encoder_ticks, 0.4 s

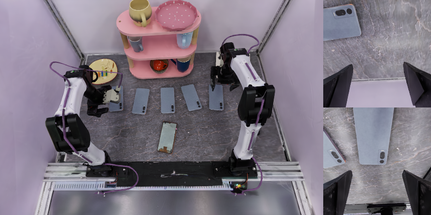R joints 4 116 103 -68 3 8, 393 -275 115, 16 -2 -99, -6 -100 1, 85. L joints 8 92 79 -79 14 98, 278 335 143, 0 -26 -97, -100 0 0, 85. Camera -166 -2 989, 46 4 -89, 0 -100 -4
2088,3373,3220,1279,2078,2137,85,2140,3096,2943,1154,2211,3161,85

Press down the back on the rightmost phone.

2098,3342,3227,1237,2073,2149,85,2140,3096,2943,1154,2211,3161,85
